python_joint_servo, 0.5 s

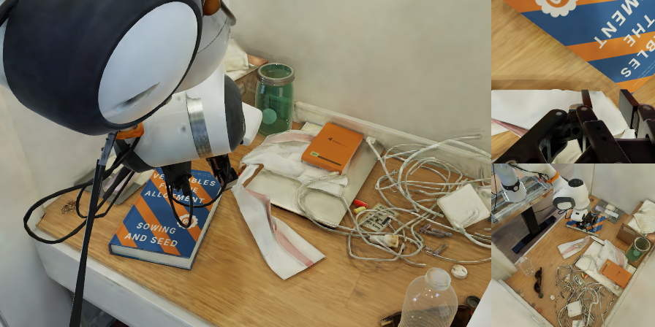R joints -24 33 35 -122 -49 161 74, 604 171 82, 27 11 -96, 38 90 21, 34. Camera 116 -314 662, 59 51 -62, 66 -76 0
arm.servo_j([-0.414, 0.581, 0.615, -2.136, -0.860, 2.808, 1.295])
arm.gripper.move(0.034)

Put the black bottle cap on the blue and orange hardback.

arm.servo_j([-0.520, 0.508, 0.589, -2.184, -0.673, 2.789, 1.477])
arm.gripper.move(0.042)
